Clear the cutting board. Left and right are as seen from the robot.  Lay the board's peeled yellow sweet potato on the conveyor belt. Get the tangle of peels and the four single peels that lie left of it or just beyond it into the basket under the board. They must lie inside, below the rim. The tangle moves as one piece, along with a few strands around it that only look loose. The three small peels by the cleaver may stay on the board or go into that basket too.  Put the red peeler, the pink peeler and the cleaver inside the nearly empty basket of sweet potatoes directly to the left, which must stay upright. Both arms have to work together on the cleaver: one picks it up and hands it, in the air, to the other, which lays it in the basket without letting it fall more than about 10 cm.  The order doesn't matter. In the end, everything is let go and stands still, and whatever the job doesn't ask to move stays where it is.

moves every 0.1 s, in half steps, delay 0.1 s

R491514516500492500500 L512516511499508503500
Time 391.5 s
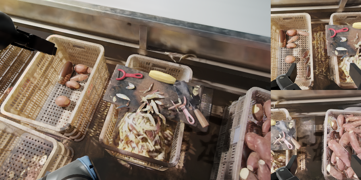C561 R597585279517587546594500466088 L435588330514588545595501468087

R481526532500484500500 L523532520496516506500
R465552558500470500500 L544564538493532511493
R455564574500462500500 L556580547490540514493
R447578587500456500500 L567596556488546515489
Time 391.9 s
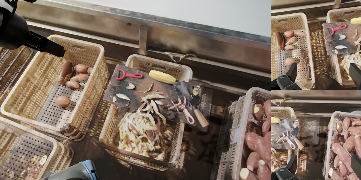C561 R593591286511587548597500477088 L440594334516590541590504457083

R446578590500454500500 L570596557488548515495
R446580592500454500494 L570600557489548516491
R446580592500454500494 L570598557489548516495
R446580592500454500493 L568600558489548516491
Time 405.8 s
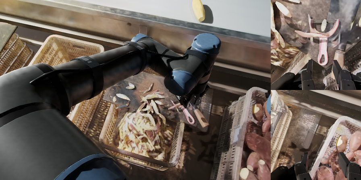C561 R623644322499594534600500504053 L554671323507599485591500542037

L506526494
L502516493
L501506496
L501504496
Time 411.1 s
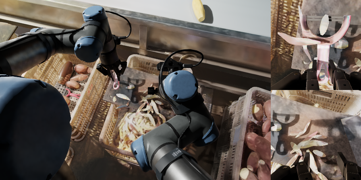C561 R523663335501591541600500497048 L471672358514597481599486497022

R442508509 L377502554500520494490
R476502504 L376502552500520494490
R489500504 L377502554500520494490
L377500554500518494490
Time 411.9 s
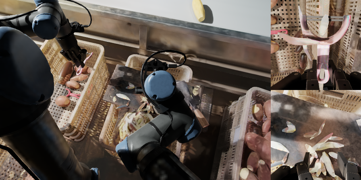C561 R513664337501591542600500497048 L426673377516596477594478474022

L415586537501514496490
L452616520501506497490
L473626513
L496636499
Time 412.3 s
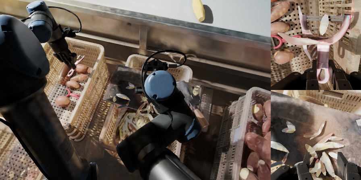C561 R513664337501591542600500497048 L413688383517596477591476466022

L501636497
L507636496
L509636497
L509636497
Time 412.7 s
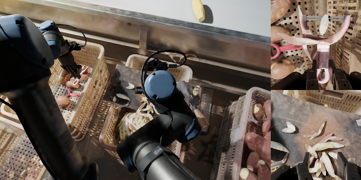C561 R513664337501591542600500497048 L413713383517596477591476466022

L509636495
L509630495
L509626497
L508598497
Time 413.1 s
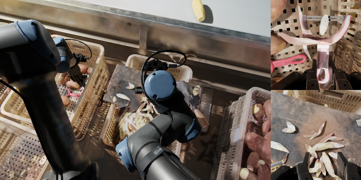C561 R513664337501591542600500497048 L414736383517596477591476466022

L506578498
L504552499
L502546499
L502524499500500500514
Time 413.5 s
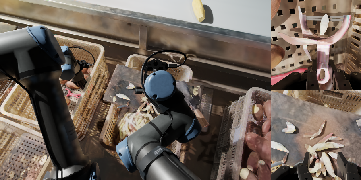C561 R513664337501591542600500497048 L414750383517596477591476466022

L502510499500500500514
L502500499500500500514
L502500499500500500507
hold
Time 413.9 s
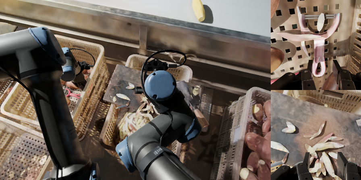C561 R513664337501591542600500497048 L414752383517596477591476466036

hold
R502512518511500501500 L500478500
R501524535519498500500 L500456500
R501548567532494500500 L501416502
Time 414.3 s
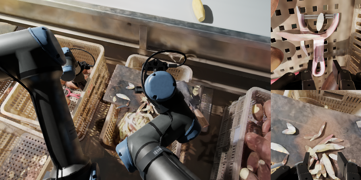C561 R513665339501589545600500497048 L414750382517596477591475467036

R501558586538492500500 L501392502
R504572600546492499500 L501372502
R504574600551492500500 L501370502
R503578571535494499500 L501368502
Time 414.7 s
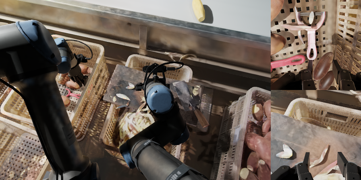C561 R513675354498575566600501502048 L415732382517596477591475467036

R500578544519496500500 L500368500
R499560515 L500368500
R500546506 L500368500
R499520466 L501368502
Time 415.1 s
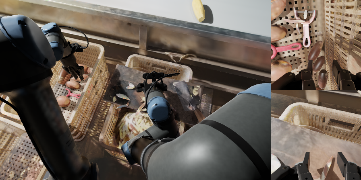C561 R514687362497566575600500504048 L415708382517596476591475467036

R497510435 L501368502
R492500382 L518372496
R490498358 L533374491
R490498331 L559400482507480508500
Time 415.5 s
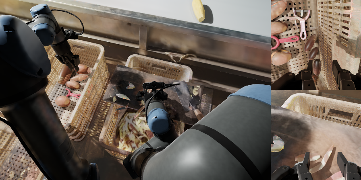C561 R513689349497567575600500504048 L416686382517596476591475467036

R492498330 L571422478515458514500
R492472343 L595454468522440520506
R491448360 L604468465524436521506
R522424402498498501500 L618486461524436521508
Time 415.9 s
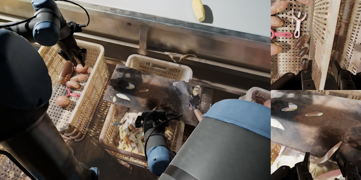C561 R512687319497567575600500504048 L430673377513599489598486489039

R551424432 L617492459523438520500
R589440468489492497500 L619496458522440520506
R602458483482486496500 L619496458522440520500
R618476499475482496500 L620496460522438520506
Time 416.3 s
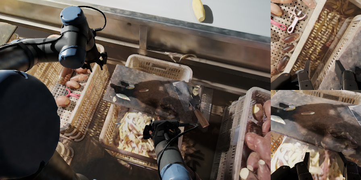C561 R522675308495570572600499507048 L452672370501600506596497527046

R616484501478482497500 L619498458523438520500
R616496508478482497500 L619498458522438520505
R617502509475480496500 L618500456522438520500
R618510513475480496500 L609504461522438520505
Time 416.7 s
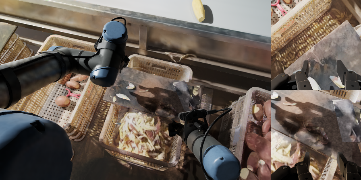C561 R543673308490580560598498519048 L473671362484597517579502562052

R616512514475480496500 L600508465524436521500
R606518513478484497500 L580526473518448517500
R596516515480484496500 L565540480513462513500
R566514509486490496500 L529546492506484506500
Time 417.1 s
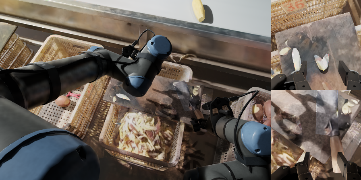C561 R563675311486588545595499530048 L490674356466592520551500586056

R547508508491492497500 L508540499503494503500
R518504503 L493522504
R509502501 L494510502
hold
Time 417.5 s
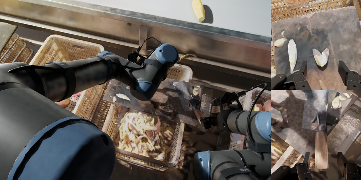C561 R571677312486591540594500534048 L493680356463591520547500588056

hold
L489520506
L480538511500502500500
L475550513500504500500
L476548510
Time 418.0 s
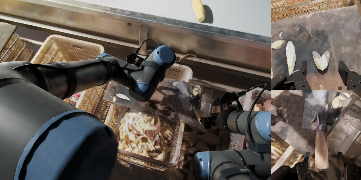C561 R571677312486591540594500534048 L491684357463591521548499588056

L484536508
L489528506
L494512502
L496508501
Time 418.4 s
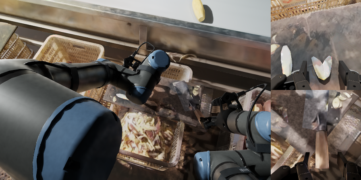C561 R571677312486591540594500534048 L488689359463591521549499587056

L498502501498502501460
L498500501500502500460
L498500501500500500460
L498500501500498500462
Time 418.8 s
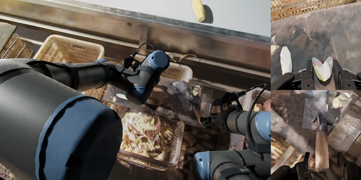C561 R571677312486591540594500534048 L488690358464591521549500587035

L498500501500500500469
L501500502500502500469
L500500500500500500469
hold
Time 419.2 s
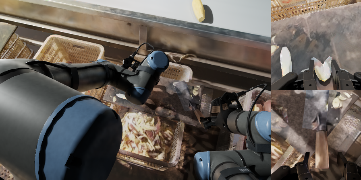C561 R571677312486591540594500534048 L488690359464591521549500587031

hold
hold
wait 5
L501478496497506497490
L501458491494510494490
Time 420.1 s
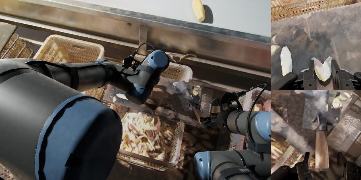C561 R571677312486591540594500534048 L488690358463591521549500587031

L500452449489518487490
L499466410488522483490
L498482374487526481490
L499490372487524481490
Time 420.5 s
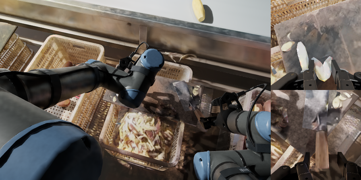C561 R571677312486591540594500534048 L488683348473595518559501581031

L500498367485524482490
L502500367485524482490
L499534384489522485490
L497568404492516488490
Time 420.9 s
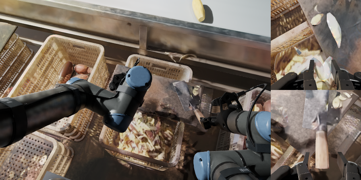C561 R571677312486591540594500534048 L488683325486598513570501571031

L498602444496508495490
L498608469
L499586490
L497560492
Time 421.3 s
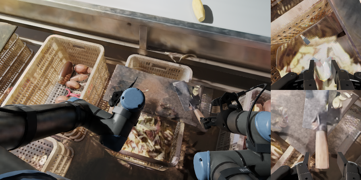C561 R571677312486591540594500534048 L487699315490599511574500568031

L499526496500500500523
L499512496498500501523
L499500498500500500523
L500500500500500500515
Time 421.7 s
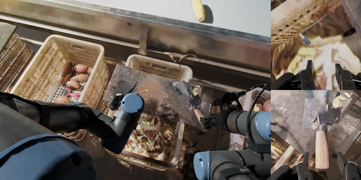C561 R571677312486591540594500534048 L487705314490599510574500568045

hold
hold
hold
L500478500
L500458500
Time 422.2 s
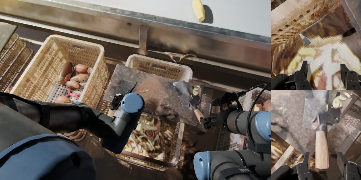C561 R571677312486591540594500534048 L487705314490599511574500568054

L502418506
L501396508
L495388535499490496500
L486400559496480493500
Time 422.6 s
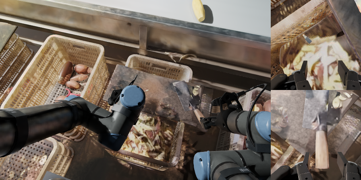C561 R571677312486591540594500534048 L487691315490599510573500568054

L477438594492462490492
L469464609492452488492
L468492612492450488489
L470496605492454488500
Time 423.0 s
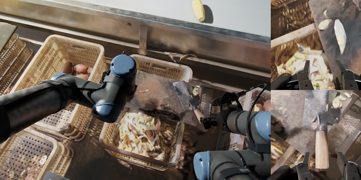C561 R571677312486591540594500534048 L483680331495600504556500583045

L479500575495468491500
L484500554496478493500
L494500521499492496500
L497500511
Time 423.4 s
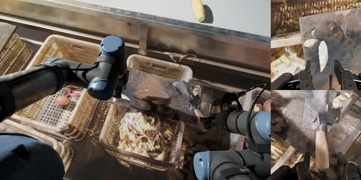C561 R571677312486591540594500534048 L479679344500600500539500592042

hold
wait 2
L498520501
L496542501
L494556502
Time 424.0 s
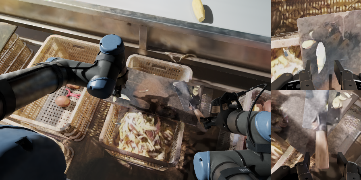C561 R571677312486591540594500534048 L479681345500600500538499592042

L494554502500498500500
L496540499
L499530498
L499514498
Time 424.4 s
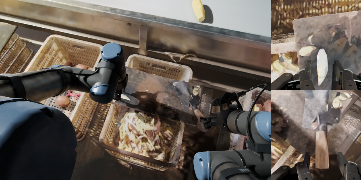C561 R571677312486591540594500534048 L478689345500600501538499593042

L500508500
L500502500498500501460
L500502500498500501460
L500500500498500501460
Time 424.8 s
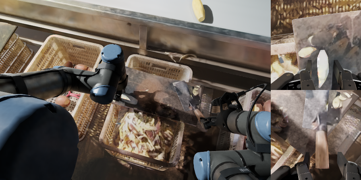C561 R571677312486591540594500534048 L478691345500600500537500593032

L500500500500500500475
L500500500500500500480
L500500500500500500480
L500500500500500500480
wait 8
L501482497501508502490
L503464495503518503490
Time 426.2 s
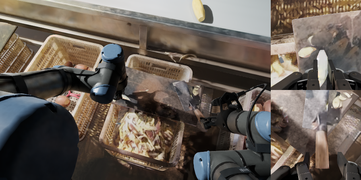C561 R571677312486591540594500534048 L478690345500600500538500593019

L516454465506536506490
L528458440509548508490
L540474406508554510490
L543484401508552510490
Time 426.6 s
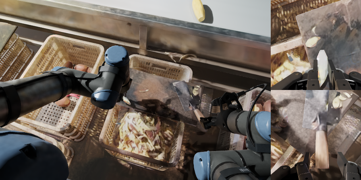C561 R571677312486591540594500534048 L481684338497600504557499582019

L545502394508554510490
L544512397509556509490
L532550420506540506490
L521580442503520503490
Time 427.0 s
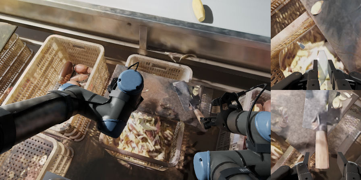C561 R571677312486591540594500534048 L489685319493599510581500559019

L505598471
L500594481
L497568492
L498548494
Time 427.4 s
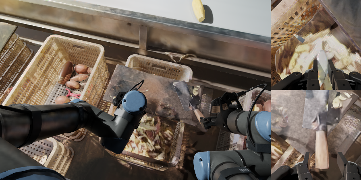C561 R571677312486591540594500534048 L490701314493599511584500554019

L501520497500500500520
L499508498500500500520
L500500500500500500520
L500498500500500500511
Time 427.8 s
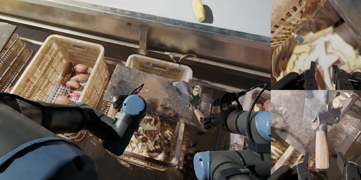C561 R571677312486591540594500534048 L490705313492599511584500554033

hold
hold
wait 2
L501476502
L501454504
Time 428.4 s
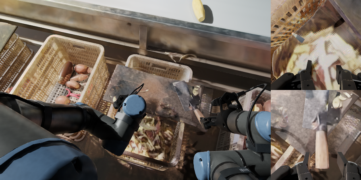C561 R571677312486591540594500534048 L490704313492599511584500554039

L501412508
L499390509
L481388532497516499500
L465408552495532497500
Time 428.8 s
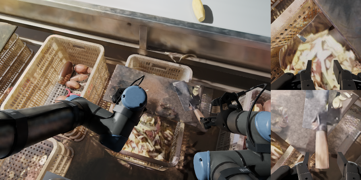C561 R571677312486591540594500534048 L490689314493599511584500554039

L441448583488554496500
L430472595486562496500
L424494601484566497500
L430498593486562496500
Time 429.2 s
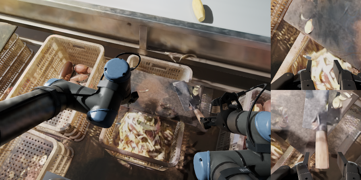C561 R571677312486591540594500534048 L480680329497600506597501524039

L449500568491544497500
L465500546493530498500
L485502518496512499500
L492502509497506499500
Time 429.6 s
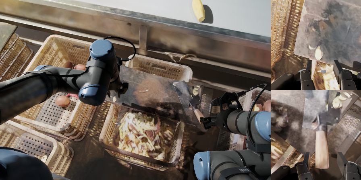C561 R571677312486591540594500534048 L471679340500600501600500498039

hold
hold
hold
hold
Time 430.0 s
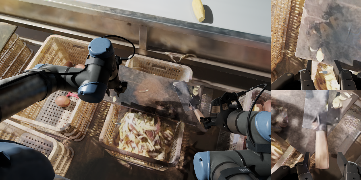C561 R571677312486591540594500534048 L470679341500600500600500497039

L498522501
L497544503
L497556503500498500500
L499552504
L499538503
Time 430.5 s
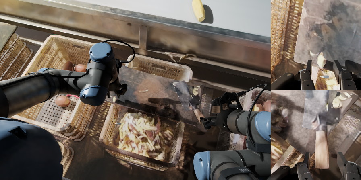C561 R571677312486591540594500534048 L470686341500600501600500497039

L500530500
L499514498
L499508498
L500502500498498501461
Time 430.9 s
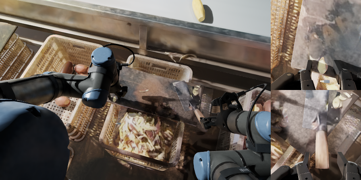C561 R571677312486591540594500534048 L470690342500600501600500498039

L500502500498498501461
L500502500500498500463
L500500500500500500478
L500500500500500500485
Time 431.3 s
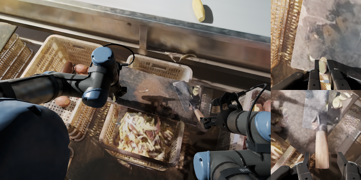C561 R571677312486591540594500534048 L470691341500600500600500498015

L500498500500500500485
L500500500500500500485
hold
hold
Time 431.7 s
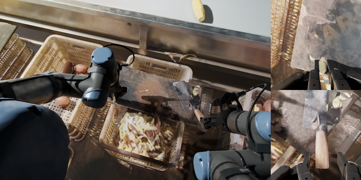C561 R571677312486591540594500534048 L470691341500600500600500498015

hold
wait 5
L504480499503490501490
L505460496504478501490
L528452470508458504490
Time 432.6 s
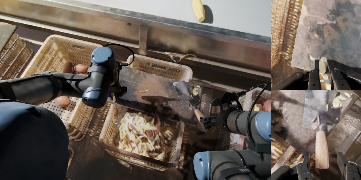C561 R571677312486591540594500534048 L470689341500600500600500502015

L547462444509446503490
L571480417510438505490
L578490411512438504490
L582500405512436504490
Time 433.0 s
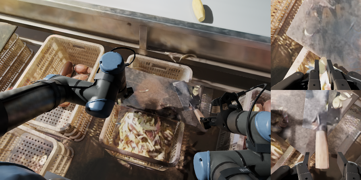C561 R571677312486591540594500534048 L479683331497600506594501534015

L580506404512436504490
L561542423509452503490
L543576439505468503490
L518602465501488502490
